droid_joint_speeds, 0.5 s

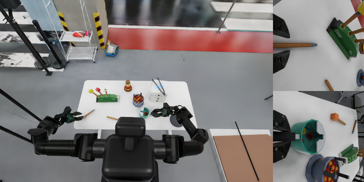R joints -23 -55 41 -81 -26 -5 59, 423 -199 53, 11 81 -58, 99 -14 -1, 20. L joints -16 84 -58 -74 58 -19 -40, 390 480 52, 49 -53 -69, -73 -68 0, 31. Camera -169 -22 1339, 55 -1 -83, 1 -100 2

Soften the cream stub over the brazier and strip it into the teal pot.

[0.00, 0.00, 0.00, 0.00, 0.00, 0.00, 0.00, 1.00, 0.13, 0.01, -0.04, -0.26, 0.15, -0.22, 0.53, 0.67]
